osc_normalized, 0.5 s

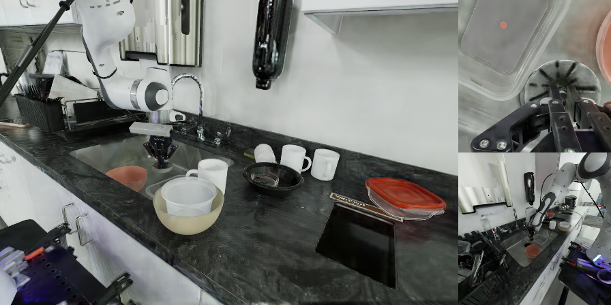R 559 164 113, 0 -2 -100, -39 92 -2, 11. Camera 16 -461 490, 80 48 -36, 54 -84 8

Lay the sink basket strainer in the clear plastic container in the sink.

[-0.073, -0.352, -0.093, -0.006, 0.001, -0.005, 1.00]
